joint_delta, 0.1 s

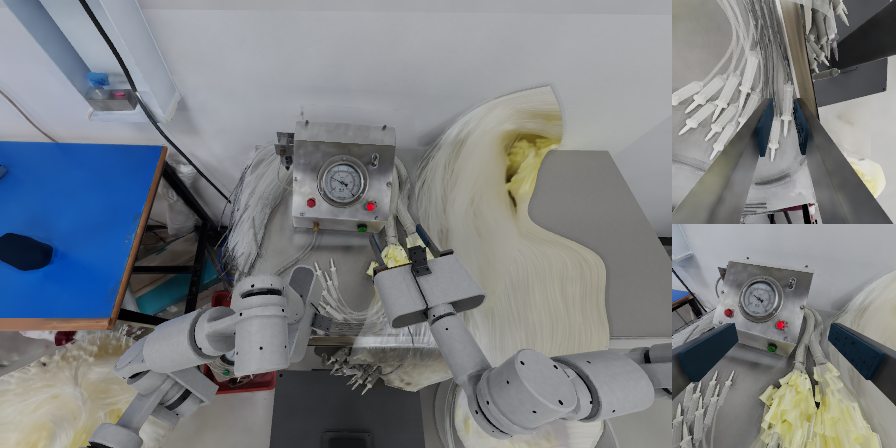R joints -7 84 16 -104 20 89 71, 569 -82 196, 90 22 -38, 25 -97 1, 94. L joints -150 -101 149 -87 -57 113 23, 405 96 55, -5 -14 -99, -97 24 1, 20. Torso joints 85. Base. Camera 344 41 715, 44 1 -90, 1 -100 0

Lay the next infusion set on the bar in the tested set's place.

L513509505495508492504497 B500500500
